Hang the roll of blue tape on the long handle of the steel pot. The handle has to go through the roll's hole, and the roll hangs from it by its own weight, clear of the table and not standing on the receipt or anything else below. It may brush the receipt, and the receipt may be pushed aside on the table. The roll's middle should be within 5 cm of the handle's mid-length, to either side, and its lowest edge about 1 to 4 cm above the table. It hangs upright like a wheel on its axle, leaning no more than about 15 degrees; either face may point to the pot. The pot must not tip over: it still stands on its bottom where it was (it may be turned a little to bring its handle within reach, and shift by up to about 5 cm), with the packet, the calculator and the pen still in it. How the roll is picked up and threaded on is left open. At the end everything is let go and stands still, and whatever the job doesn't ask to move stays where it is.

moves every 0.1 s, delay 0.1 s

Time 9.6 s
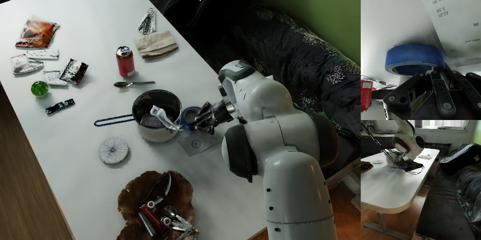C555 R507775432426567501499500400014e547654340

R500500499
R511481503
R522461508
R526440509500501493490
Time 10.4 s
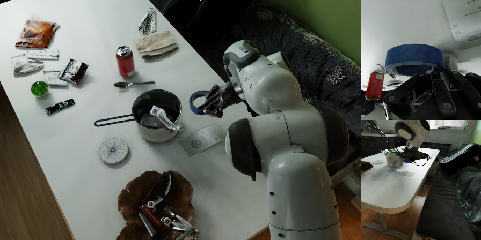C555 R515752440434575504496501400014e546641335

R472426482503503479490
R461437478504503479490
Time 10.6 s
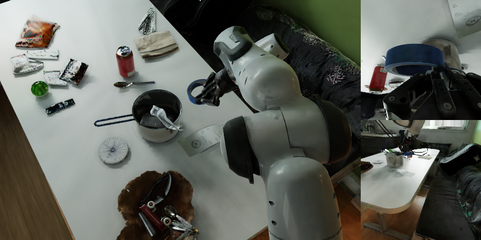C555 R510740440442581505495503400014e541633330

R455444476505503480490
R458456476506502482490
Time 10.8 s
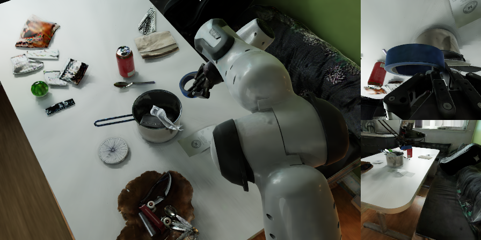C555 R502732438451587507494505400014e536627324

R463465477506502485490
R469471480505502487490
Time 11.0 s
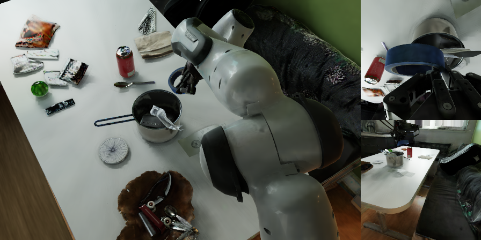C555 R493726436458590510495508400014e532623319

R485480484504502491490
R484481486505501491490
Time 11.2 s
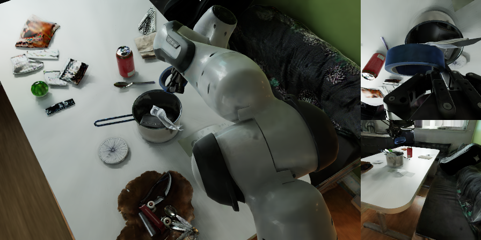C555 R487723434462592511495510401014e529621317

R481480486506501490490
R473478484506501489490
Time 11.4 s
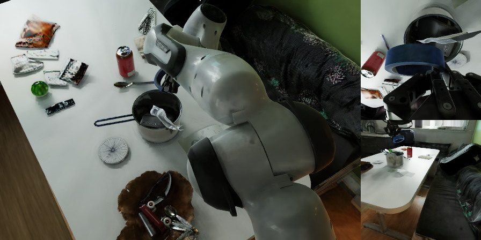C555 R485722434465593512495511401014e528621315

R477480485505501492490
R474481484506501492490
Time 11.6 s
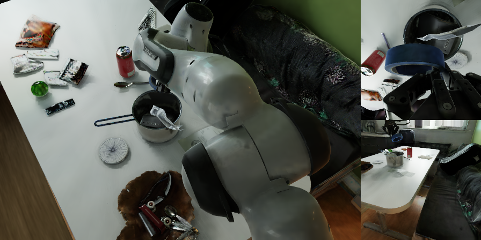C555 R478720432471595515496514401014e525620313

R475481485507501491490
R471481485508501490490
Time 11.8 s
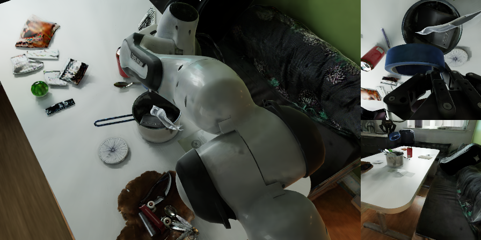C555 R474718430475595517496516401014e523619310

R478483486507500493490
R475484486508500493490
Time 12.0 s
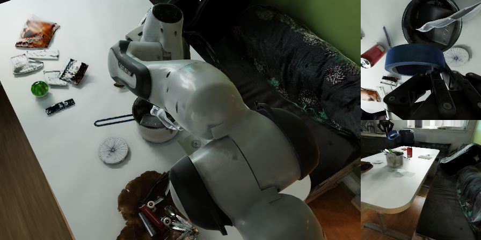C555 R468716428479596520497520402014e520619308

R474484486508501492490
R469484485509501491490
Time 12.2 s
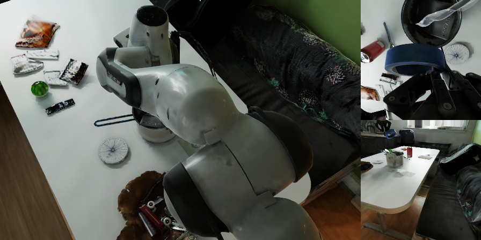C555 R464715427483596523497522403014e518619306

R475486488508500494490
R472487488509500494490
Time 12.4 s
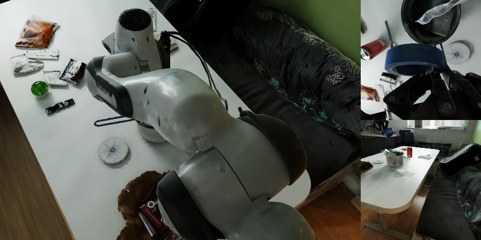C555 R458714424487596526498526403014e516619304

R472489490510500493490
R467491489511501491490
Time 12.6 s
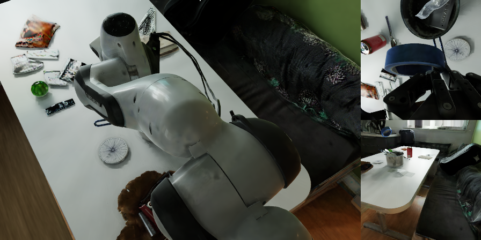C555 R454713422490595529499529404014e514619302

R474493492509500493490
R470497492510500493490
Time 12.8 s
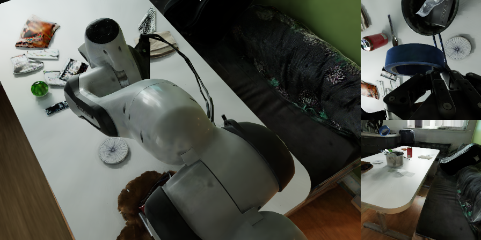C555 R448712419494594532500532405014e511619300

R468498494512500492490
R463499494514500491490
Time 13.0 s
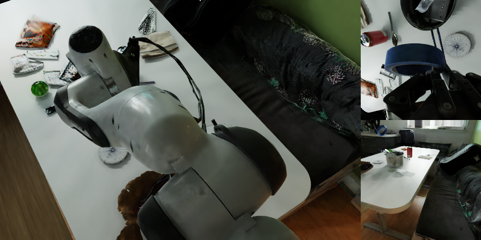C555 R444712417497593536501536407014e508620298

R470498496512500494490
R468503495512500494490
